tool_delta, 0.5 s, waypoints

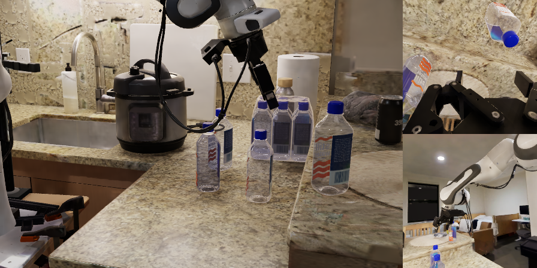R 158 236 1077, 39 92 1, -2 -1 100, 82. Camera 377, 0 28 96, 100 0 0

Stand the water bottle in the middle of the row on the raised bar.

R548557541495495488505
